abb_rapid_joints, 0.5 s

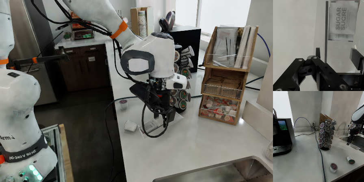R joints 45 16 -54 -138 25 146 -34, 481 -91 102, -1 2 -100, -8 100 2, 57. Camera 181 -559 551, 35 80 -48, 90 -44 -8
MoveAbsJ [45.2,15.7,-54.5,-138.3,25.0,145.7,-34.2], vmax, fine, tool0;
g_MoveTo 57.5;

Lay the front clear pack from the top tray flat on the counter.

MoveAbsJ [37.0,25.0,-43.3,-138.9,36.7,151.6,-37.4], vmax, fine, tool0;
g_MoveTo 47.6;
